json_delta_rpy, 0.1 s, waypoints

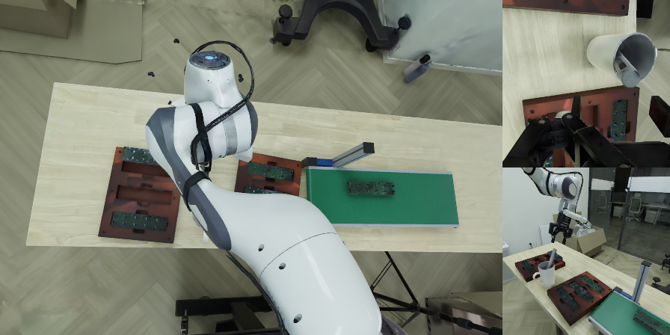R 600 180 226, -38 -1 -92, -92 13 38, 70. Camera 454 204 1004, 20 -18 -96, -3 -98 18

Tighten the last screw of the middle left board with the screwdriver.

{"arm": {"position": {"x": -12.3, "y": -9.7, "z": 14.0}, "rotation": {"roll": 0.0, "pitch": 2.1, "yaw": 0.0}}}
